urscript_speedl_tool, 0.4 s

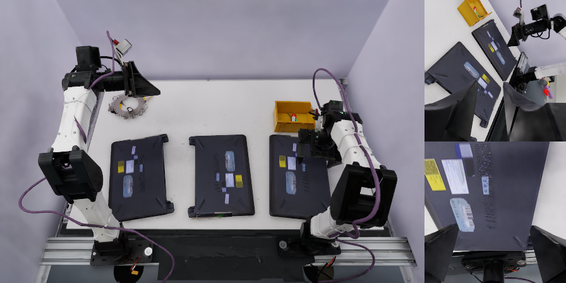R 332 840 433, 3 99 17, 99 0 -17, 94. L -194 614 570, 93 23 30, 37 -74 -57, 36. Camera 950, -2 85 53, 100 3 0

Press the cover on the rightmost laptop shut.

speedl(in_tool([-0.003, 0.001, 0.030, 0.00, -0.10, 0.00]), a=5) # right
rq_move(113) # right
speedl(in_tool([0.000, 0.000, 0.000, 0.00, 0.00, 0.00]), a=5) # left
rq_move(157) # left
